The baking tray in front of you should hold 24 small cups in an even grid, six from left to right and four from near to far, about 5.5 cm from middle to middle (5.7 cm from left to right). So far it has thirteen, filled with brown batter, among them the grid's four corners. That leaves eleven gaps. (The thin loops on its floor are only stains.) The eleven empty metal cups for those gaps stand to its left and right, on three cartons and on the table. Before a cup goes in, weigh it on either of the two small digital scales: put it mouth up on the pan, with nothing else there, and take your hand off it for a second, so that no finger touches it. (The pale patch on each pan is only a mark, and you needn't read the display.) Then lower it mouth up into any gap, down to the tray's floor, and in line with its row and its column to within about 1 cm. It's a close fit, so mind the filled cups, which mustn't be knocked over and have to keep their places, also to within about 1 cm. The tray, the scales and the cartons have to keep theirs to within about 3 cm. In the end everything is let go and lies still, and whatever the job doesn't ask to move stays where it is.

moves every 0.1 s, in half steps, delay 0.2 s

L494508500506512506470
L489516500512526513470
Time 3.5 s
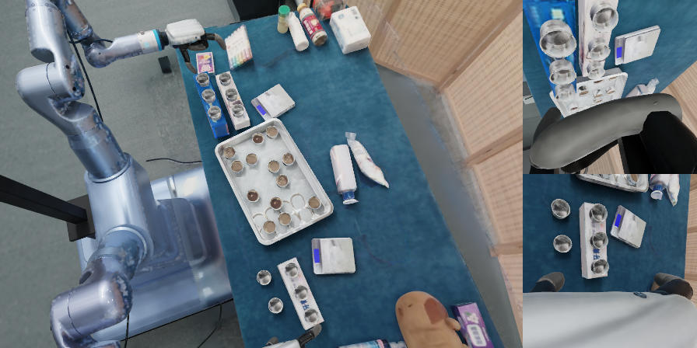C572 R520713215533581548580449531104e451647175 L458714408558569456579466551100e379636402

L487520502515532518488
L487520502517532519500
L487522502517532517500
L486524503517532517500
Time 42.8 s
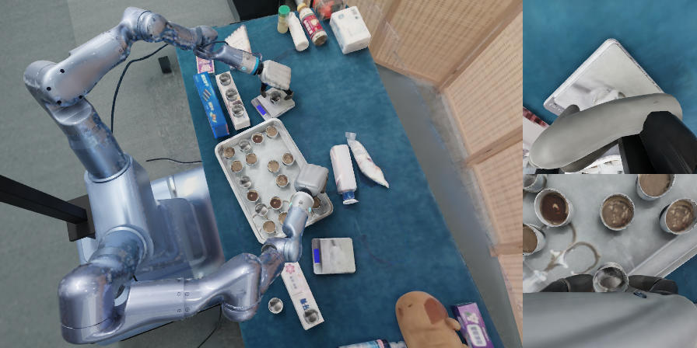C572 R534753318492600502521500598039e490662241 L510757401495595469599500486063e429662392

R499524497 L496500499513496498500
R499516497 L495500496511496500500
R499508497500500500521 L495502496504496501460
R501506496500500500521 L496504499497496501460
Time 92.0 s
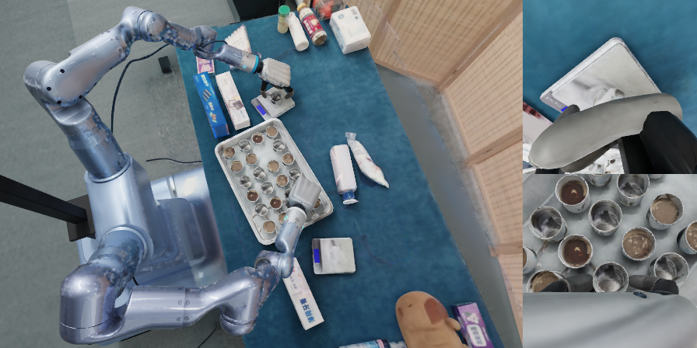C572 R523759312461591516538500593039e489664235 L511756401498591459600500494063e429662392

R499502497500498500511 L501500498497500501477
R498500499 L501498498498500499489
R499482497 L499484497500500500489
R499466496 L498470495498500499489
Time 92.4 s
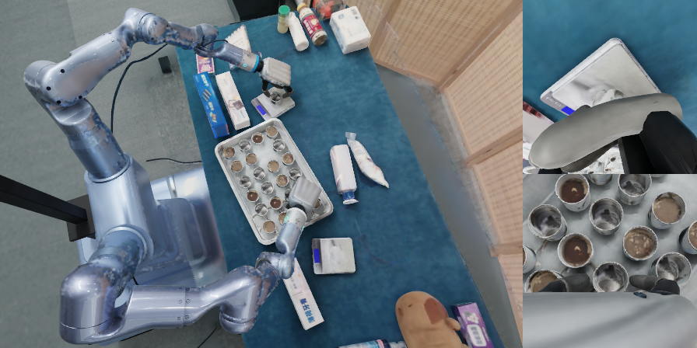C572 R523760311461591516538500593047e489665235 L511756402497591459600500493039e430662391

R503448469 L497454478498502499490
R500442441499504497500 L493448455500504500490
R503448429499506497500 L491458437497506501490
R502458430 L490474435496506501490
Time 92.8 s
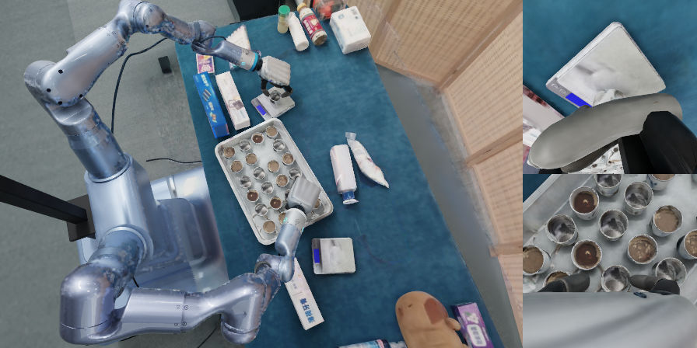C572 R522752308461591515536500593047e491658230 L510751398497591460600500491039e428656394

R501462432498504499500 L488484434497506501490
R499478455 L492490459
R499478457501502498540 L491496461495502502490
R495472443501502498540 L488500451499504502490
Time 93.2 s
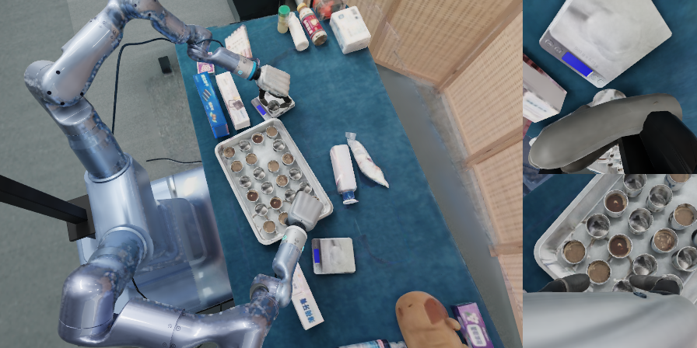C572 R521744295462591516539500592047e490648219 L508745385495591460599499485039e426648396

R499466427499502497531 L487500431497506501490
R499478455498502499514 L490498456495502502490
R499480455499502497508 L492502459495502502490
R495474443 L491504448498506499490
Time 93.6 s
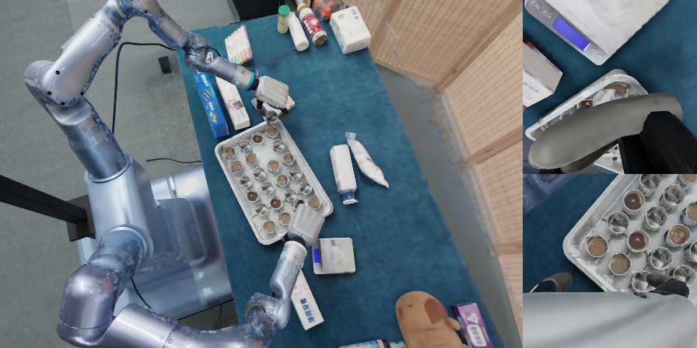C572 R521739285463592516540500592091e488641213 L506745375493591460598500481039e426647396

R499470427 L488508428496508501490
R497482454 L494504453
R495484456499502497500 L494508457497502501490
R493480450 L494512457500504500490
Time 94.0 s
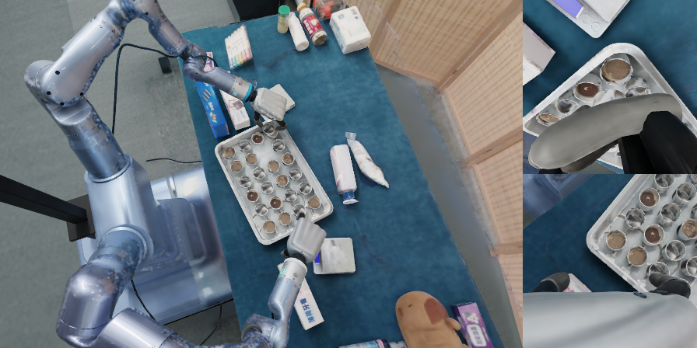C572 R521734275464592516541500591094e485636208 L504746365490591460597500477039e428647395

R496482445 L491512448496506501490
R496484458498502499500 L495510462
R498490470 L497508473
R498494476 L497510480497502501490
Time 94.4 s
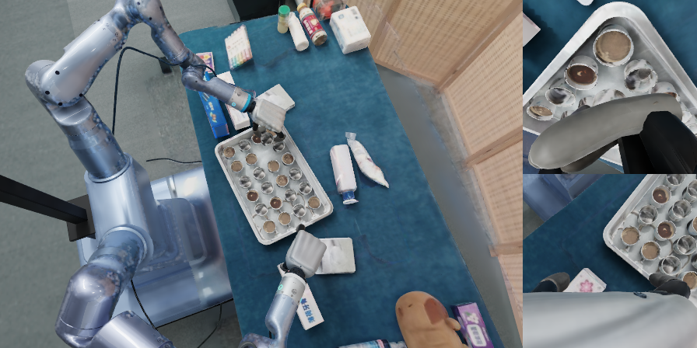C572 R520730266465592516542500591094e482632204 L503748357489591460596500473039e430649393

R496496475 L497512484
R498496476 L498512489
R499498478 L498510489
R499498480 L500508489
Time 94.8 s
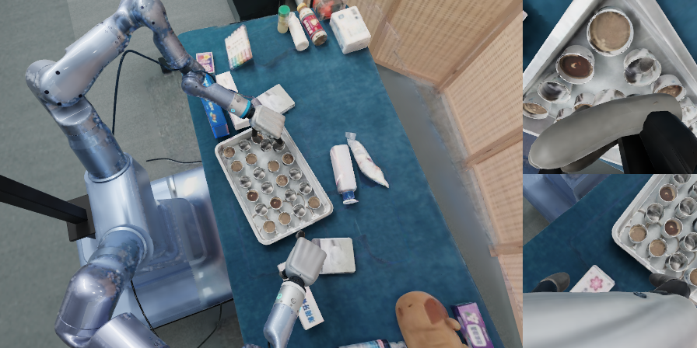C572 R519729262465592516542500591094e481630202 L502750353488591460596500472039e432651392

R499498480 L500510489500502500490
R498498482499502497500 L497510490
R498498487 L500506494
R498498493 L501504498
